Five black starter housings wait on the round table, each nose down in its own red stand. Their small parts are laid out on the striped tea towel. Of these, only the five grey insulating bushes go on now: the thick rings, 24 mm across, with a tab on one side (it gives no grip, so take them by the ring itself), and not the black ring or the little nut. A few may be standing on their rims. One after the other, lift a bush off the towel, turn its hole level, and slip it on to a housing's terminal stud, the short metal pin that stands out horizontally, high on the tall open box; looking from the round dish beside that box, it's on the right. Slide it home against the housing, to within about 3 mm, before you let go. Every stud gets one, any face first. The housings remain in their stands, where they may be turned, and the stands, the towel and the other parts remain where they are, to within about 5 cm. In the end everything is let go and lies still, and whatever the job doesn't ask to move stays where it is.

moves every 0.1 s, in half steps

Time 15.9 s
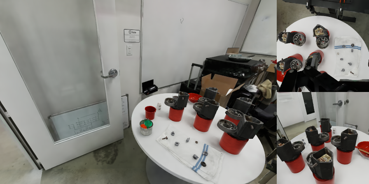C527 R613494347528596497432518428084e693426282

R498518500500500500460
R496536501500500500460
R488564504500496502460
R478584505501492504469
R478580505501490504478
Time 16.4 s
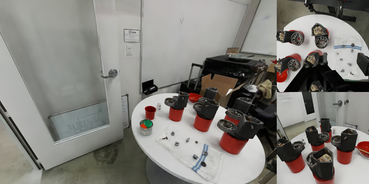C527 R612503347528596497433517427047e693426283

R474582505499482506488
R471584508497476510500
R467588508498470512500
R465592509498470512500
R465594509498470512500
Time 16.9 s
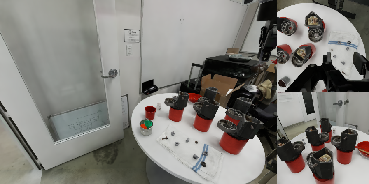C527 R606519349523597499444513418040e690426285

R463594509498472512500
R473566508497480508500
R473564508497480508500
R467568510499480508500
R461580513499478510500
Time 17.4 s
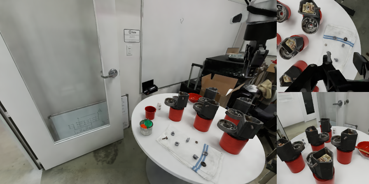C527 R601533350518598501454509411040e686426290

R471564510499482506500
R471568512499482506500
R468572514501480508500
R462582517501478508500
R474564514501482506500
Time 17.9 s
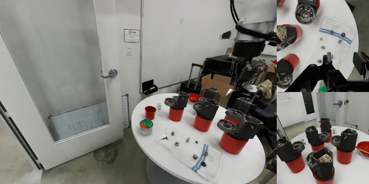C527 R596546351513599500463505407040e680427296

R472568516501482506500
R466572519501482506500
R462582519501480508500
R472564516501484506500
R470570516501484506500
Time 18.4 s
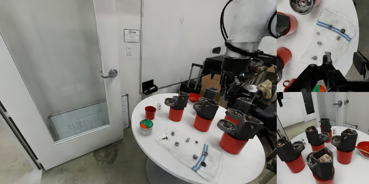C527 R591559353509600500472503404040e673430304

R466572519501482506500
R461582523501480508500
R468562520501486506500
R467568523501486506500
R461572527501484506500
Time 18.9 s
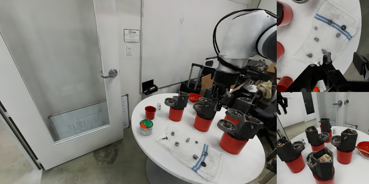C527 R586572353506600500480501402040e666434311

R456582530501482508500
R463564527501486506500
R461570527501486506500
R459574528501484506500
R454584530501482508500
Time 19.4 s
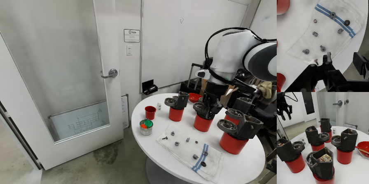C527 R581585355502600499488500401040e658440319

R463566525503486506500
R461572525503486506500
R459576528503484508500
R453586528501482510500
R463568525501486508500
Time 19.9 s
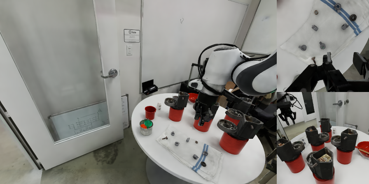C527 R576598357498600499496498400040e651449327

R461574525501484506500
R459578528503484508500
R454588530503482510500
R463570527503486508500
R463576527503484508500
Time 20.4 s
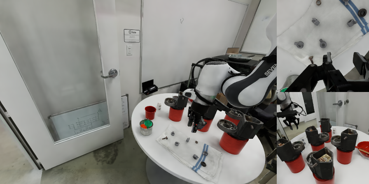C527 R571611359495600497504497400040e645460334

R459580528503482508500
R456588530503480510500
R463570527503486508500
R465574527503486510500
R465572529504484512500
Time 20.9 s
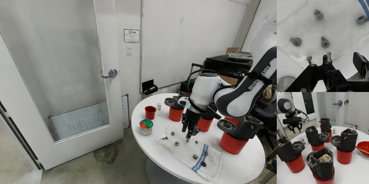C527 R567624361491600496512497401040e640472339

R467570529504484512500
R469566528503484510500
R473554526503488510500
R477544523503488510500
R479536521503488510500
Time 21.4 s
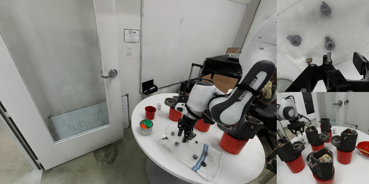C527 R564634362488599495519498402040e638481343

R482530518503488510500
R482526518501490510500
R484524516501490508500
R484522514501492508500
R481522513501492510500
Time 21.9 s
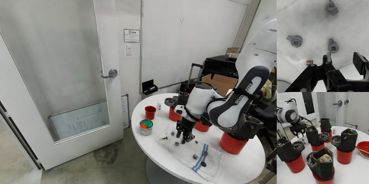C527 R563638364486599495524499403040e638486345

R483516510501492508500
R485512510501494508500
R485506510501496506500
R487502510501496506500
R487500510501496506500
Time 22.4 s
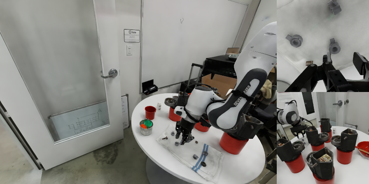C527 R562640364484599495525499403040e638488346

R489500510501496506500
R491502509
R495502507
R496502503
hold
